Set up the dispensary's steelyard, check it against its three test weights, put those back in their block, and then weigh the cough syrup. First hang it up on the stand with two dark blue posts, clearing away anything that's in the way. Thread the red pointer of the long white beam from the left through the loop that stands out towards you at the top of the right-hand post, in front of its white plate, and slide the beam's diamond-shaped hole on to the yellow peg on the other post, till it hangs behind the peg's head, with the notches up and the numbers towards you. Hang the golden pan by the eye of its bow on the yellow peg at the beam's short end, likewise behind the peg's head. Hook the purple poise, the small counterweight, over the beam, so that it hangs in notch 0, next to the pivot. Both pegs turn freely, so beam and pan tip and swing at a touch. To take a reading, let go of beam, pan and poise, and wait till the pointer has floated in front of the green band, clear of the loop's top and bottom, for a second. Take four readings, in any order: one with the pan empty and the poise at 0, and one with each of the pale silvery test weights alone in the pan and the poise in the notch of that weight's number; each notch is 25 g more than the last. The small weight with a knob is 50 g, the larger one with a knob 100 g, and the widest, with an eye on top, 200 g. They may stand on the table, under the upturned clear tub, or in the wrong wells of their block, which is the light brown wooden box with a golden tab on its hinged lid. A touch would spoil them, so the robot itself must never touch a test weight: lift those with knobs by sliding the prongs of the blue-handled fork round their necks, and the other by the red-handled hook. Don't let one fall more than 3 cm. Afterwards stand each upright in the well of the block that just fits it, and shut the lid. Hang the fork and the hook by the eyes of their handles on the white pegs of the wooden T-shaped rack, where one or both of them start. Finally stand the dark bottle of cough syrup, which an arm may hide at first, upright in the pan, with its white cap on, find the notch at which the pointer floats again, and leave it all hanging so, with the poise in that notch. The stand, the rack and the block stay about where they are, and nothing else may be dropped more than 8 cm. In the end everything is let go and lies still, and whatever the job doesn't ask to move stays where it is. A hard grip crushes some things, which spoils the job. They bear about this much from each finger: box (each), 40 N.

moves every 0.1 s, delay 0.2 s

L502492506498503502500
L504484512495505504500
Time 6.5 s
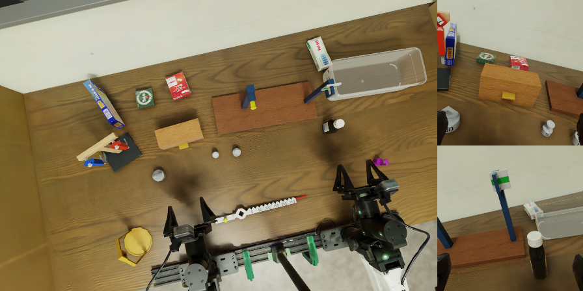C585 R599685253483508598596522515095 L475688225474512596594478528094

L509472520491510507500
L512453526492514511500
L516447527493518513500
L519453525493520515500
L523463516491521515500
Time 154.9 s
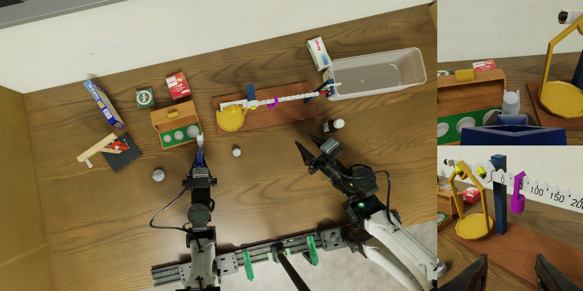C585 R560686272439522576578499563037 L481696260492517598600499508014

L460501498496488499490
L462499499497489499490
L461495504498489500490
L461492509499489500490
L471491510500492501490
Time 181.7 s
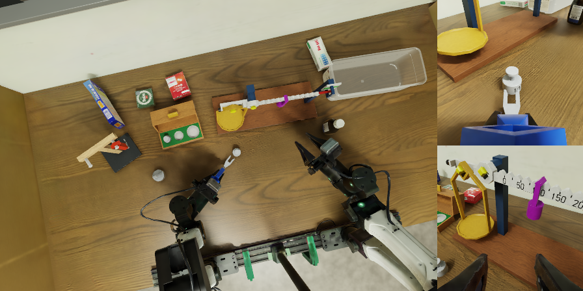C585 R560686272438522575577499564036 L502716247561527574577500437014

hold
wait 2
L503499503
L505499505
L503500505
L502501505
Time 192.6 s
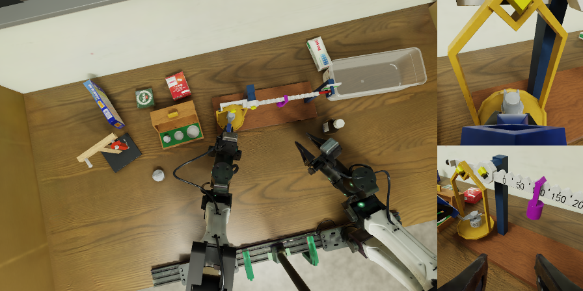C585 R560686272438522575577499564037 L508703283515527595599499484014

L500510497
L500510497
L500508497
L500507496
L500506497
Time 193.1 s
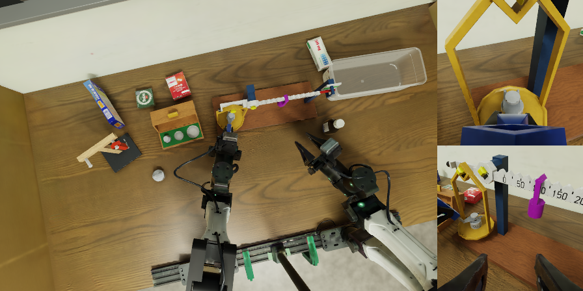C585 R560686272438522575577499564037 L509704283515528595599499484014

L499507497
L499507497
L499506496
L500505496
L499504497
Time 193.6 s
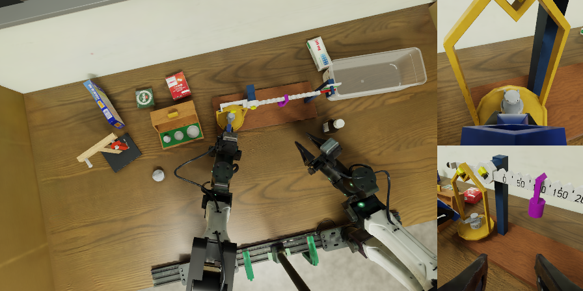C585 R560686272438522575577499564037 L509705283515528595599499484014

L499504497
L499504497
L500503498
hold
hold
hold
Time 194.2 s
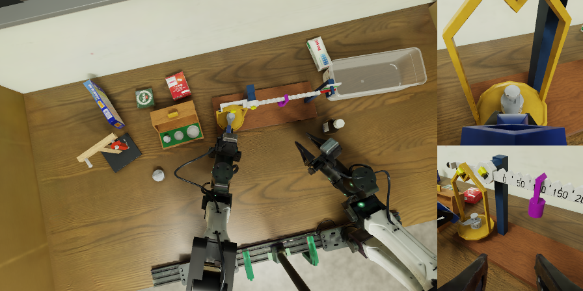C585 R560686272438522575577499564037 L508706282515529594599499484014

L500499500
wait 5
L499498495
L499498491499500500490
L499497488
L498495487
L499496490
L499496491
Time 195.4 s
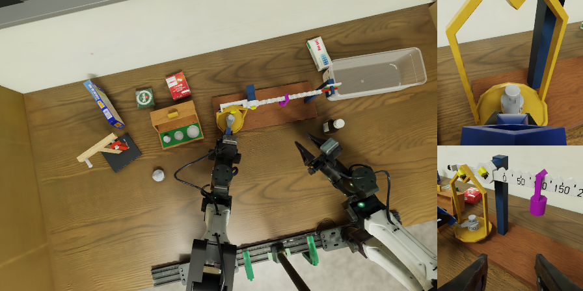C585 R560686272438522575577499564037 L508706280515530594599500484014

L499496491
L499496490
L499496490499500500490
L499496489
L499496490
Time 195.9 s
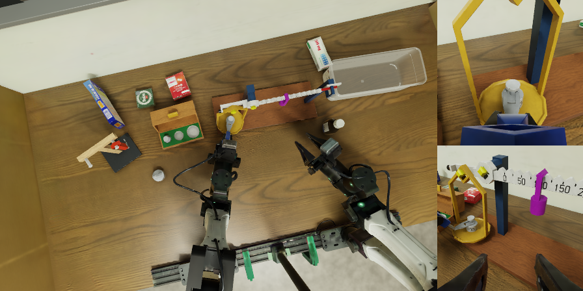C585 R560686272438522575577499564037 L508706277515531594599500484014

L500496493
L500496496
L500496497
L500496498
L500496498
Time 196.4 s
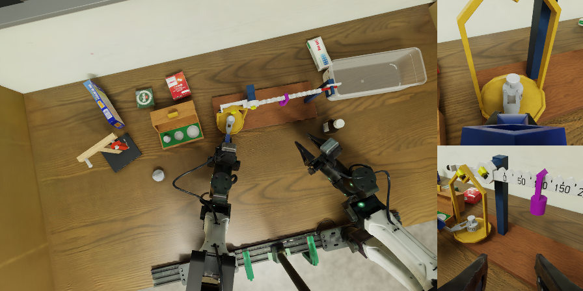C585 R560686272438522575577499564037 L507706275515531594599500484014

L500496498
L500496498
L501497499
L501495501
L501495502
L500495502
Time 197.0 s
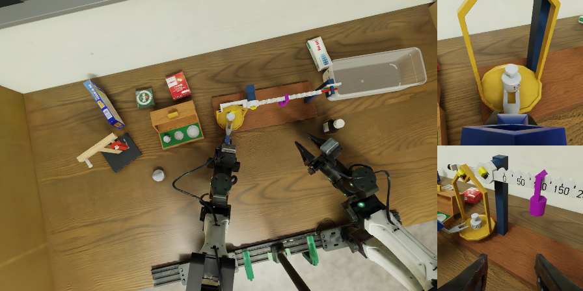C585 R560686272438522575577499564037 L507706274515532593599500484014

L500497501
L500497502
L500498501
L500498501
L500498501
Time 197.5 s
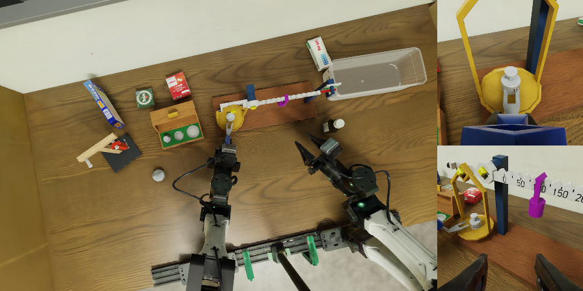C585 R560686272438522575577499564037 L507706274515532594599500484014

L500498501
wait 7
L499499496
L499499491
L498500488
L498505487
L498508488
L498508487
L498507487
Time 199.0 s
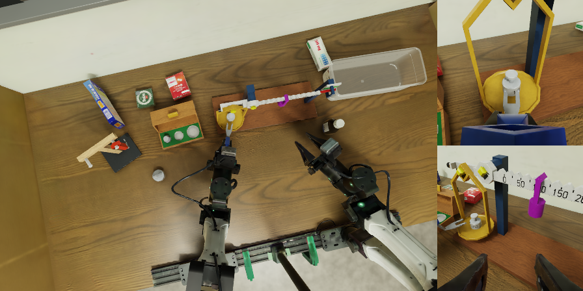C585 R560686272438522575577499564037 L507704272515530594599500484014

L498506486497500500490
L498507488
L498507491
L499511493497501500490
L499512494496500501490
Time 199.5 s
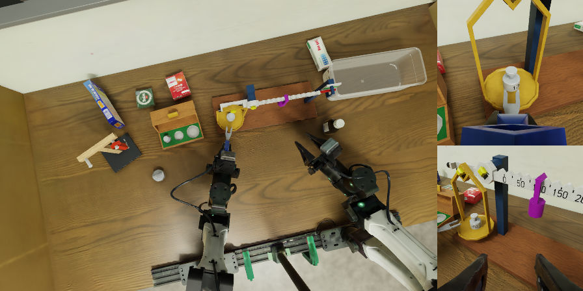C585 R560686272438522575577499564037 L507702269515529595599500484014

L499512494496500501490
L498511494497500500490
L499509495
L499507497
L500503499
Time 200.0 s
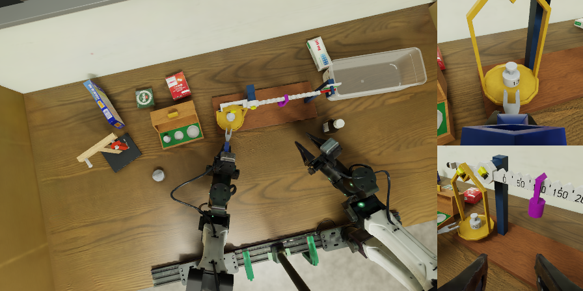C585 R560686272438522575577499564037 L506704267515531594599500484014

L500503499
L501503500
L501502500
L501502500
L500503500
L500503500
L500503500
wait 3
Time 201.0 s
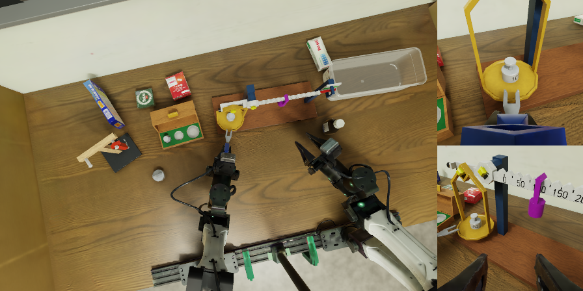C585 R560686272438522575577499564037 L507705267516531594599500484014

hold
hold
hold
hold
hold
hold
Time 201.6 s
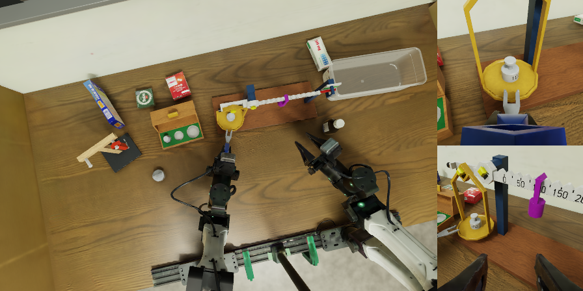C585 R560686272438522575577499564037 L507705267516532594599500484014

hold
hold
hold
hold
hold
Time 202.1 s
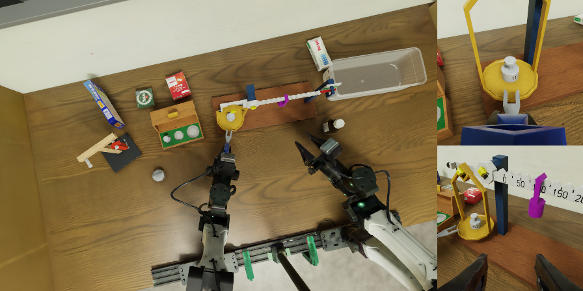C585 R560686272438522575577499564037 L507705267516532594599500484014

hold
L499498505501500500490
L499496509502499500490
L499496511
L499492514504499500490
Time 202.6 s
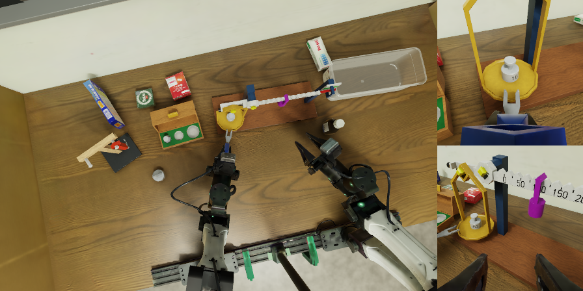C585 R560686272438522575577499564037 L507706267516532593599500483014

L499488517506499500490
L499486516506499500490
L499490515505499500490
L499492515505499500490
L499494516505499500490
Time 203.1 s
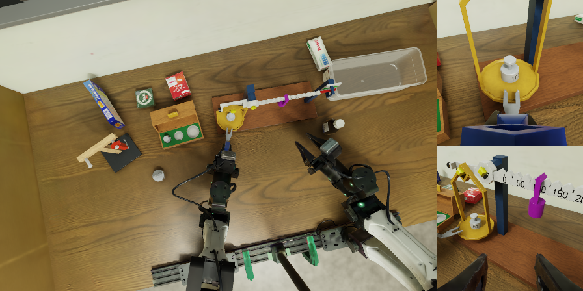C585 R560686272438522575577499564037 L507707269516530594599500483014

L498493513504499500490
L498491511504499500490
L498489510504499500490
L498489510503499500490
L498490510503499500490
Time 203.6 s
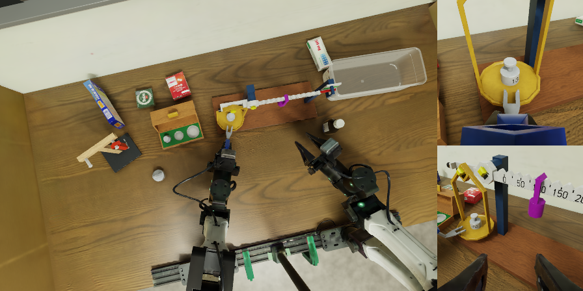C585 R560686272438522575577499564037 L507708271516529594599500483014

L498489510503499500490
L498492507
L499497503
L499499501
hold
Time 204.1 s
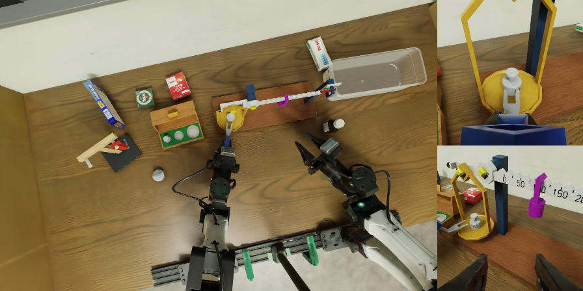C585 R560686272438522575577499564037 L507706273516526595599500484014

hold
L501499504
L503499507
L504499509501501500490
L504502505
L504504504
L504503506
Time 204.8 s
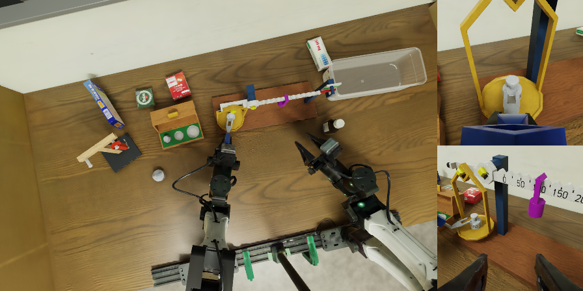C585 R560686272438522575577499564037 L507705276516526595599500484014

L505502508
L505502505
L504503502
L503504500
L503504499
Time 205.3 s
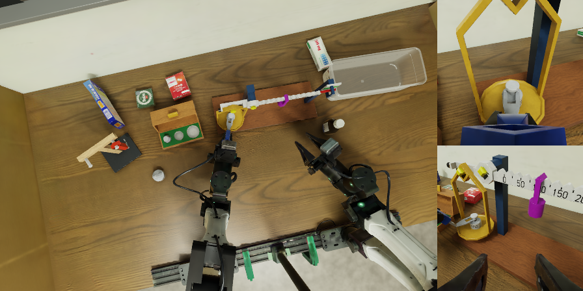C585 R560686272438522575577499564037 L508705278516525596599500484014

L503503499
L503503499
L502503499
L502502500
hold
hold
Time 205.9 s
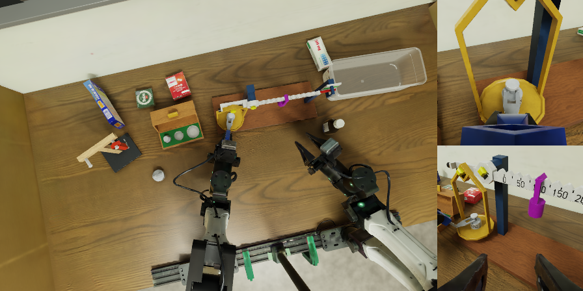C585 R560686272438522575577499564037 L508706278516526595599500484014

hold
L502500503501500500490
L502501506
L502501508
L501498509
L501497509
L501498508502500500490
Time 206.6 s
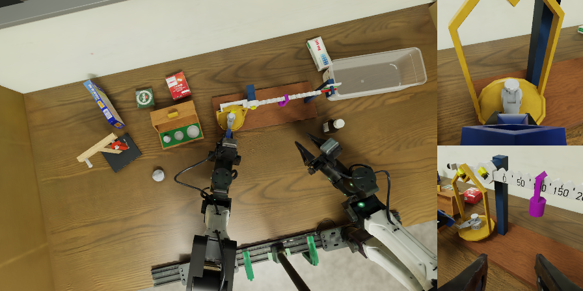C585 R560686272438522575577499564037 L508707280516526595599500483014

L500499505
L500500502
L500497501
L500497501
L500497501
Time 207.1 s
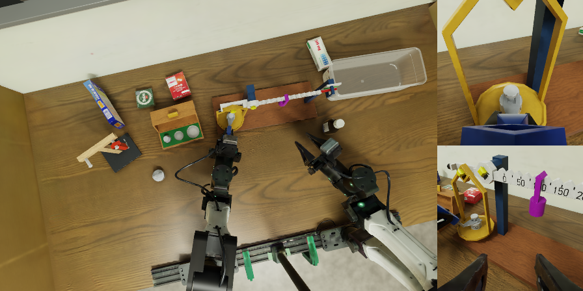C585 R560686272438522575577499564037 L509707282516525595599500483014

L500497501
L500498501
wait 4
L500493500501500500490
L500487500502500499490
L500481501503500499490
L500475501504500499490
L500472501507500499490
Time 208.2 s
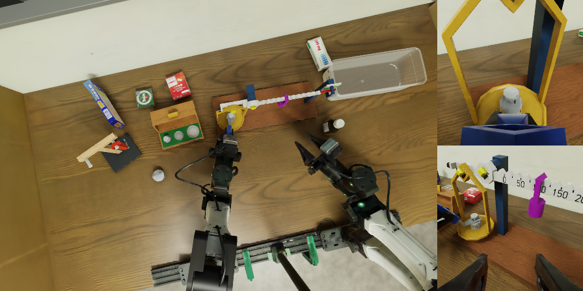C585 R560686272438522575577499564037 L509707282516525595599500483014

L500471501508500498490
L500478501506500499490
L500481500505500499490
L500481500505500499490
L500481500505500499490
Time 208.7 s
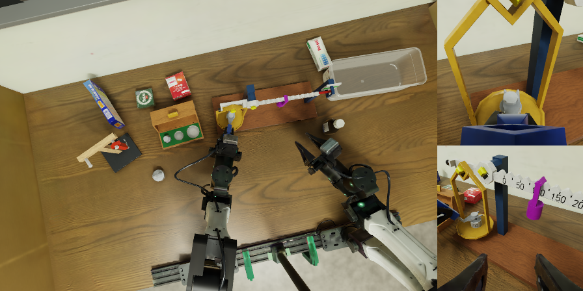C585 R560686272438522575577499564037 L509704283516523596599500483014

L500482500505500499490
L500482500505500499490
L500483500504500499490
L499487499503500499490
L499494499
hold
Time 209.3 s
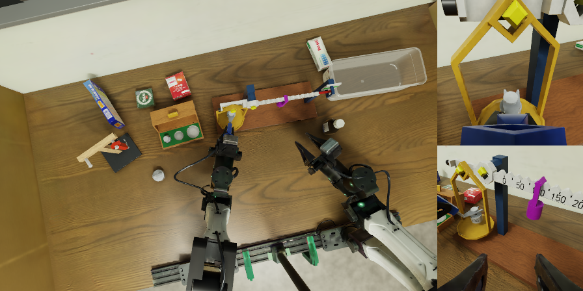C585 R560686272438522575577499564037 L509699283516518597599500483014

L499503499
L499503499
L499503499
L499503499
L500503499
L500503499
L500503499
L499503499
L500503499
L500496499501500500490
L500489498503500500490
L498486491504500499490
L497485485505500499490
L495489477504500499490
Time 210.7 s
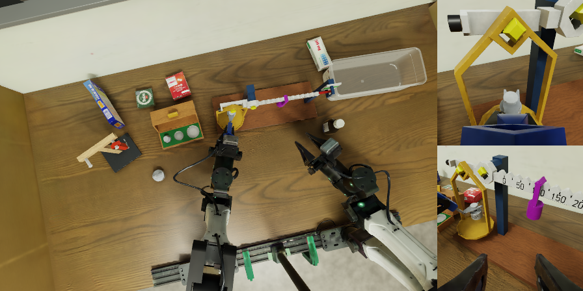C585 R560686272438522575577499564037 L509697282516516597599500483014

L493494472503499499490
L493498469503499499490
L493498469
L490499470501498500490
L487498471
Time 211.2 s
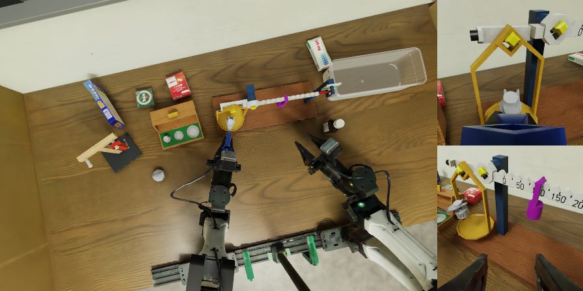C585 R560686272438522575577499564037 L507694271517509598599500483014

L479497472500495500490
L473498471498492500490
L467499472496490500490
L463500474495489499490
L467500481496490499490
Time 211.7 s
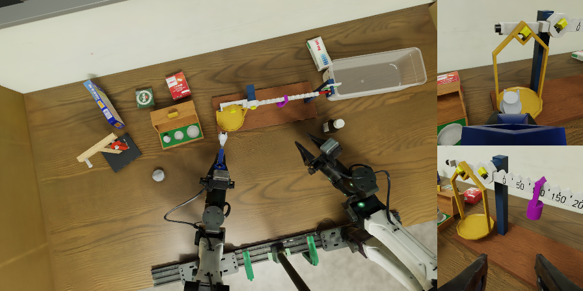C585 R560686272438522575577499564037 L499692258510511599599500490014

L466502489495489499490
L462506495493488499490
L465507497494489499490
L465503507496490500490
L464501516496490500490
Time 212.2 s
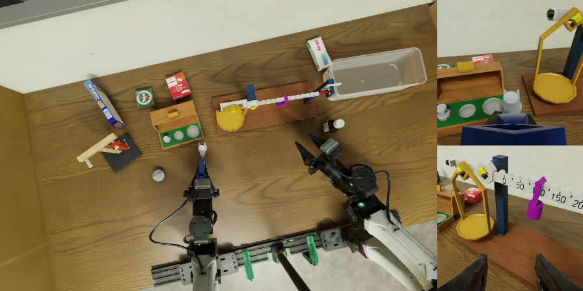C585 R560686272438522575577499564037 L484694252493520598600499507014

L468501520496491500490
L470502524497492500490
L470504526497493500490
L477503521497494500490
L484503523499497501490
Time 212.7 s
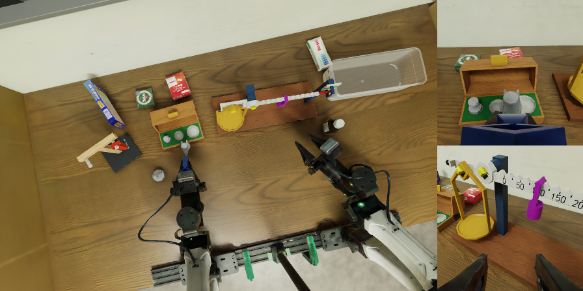C585 R560686272438522575577499564037 L471697258482526595598499519014

L489504525
L489507524
L491509518
L492508515
L493509513
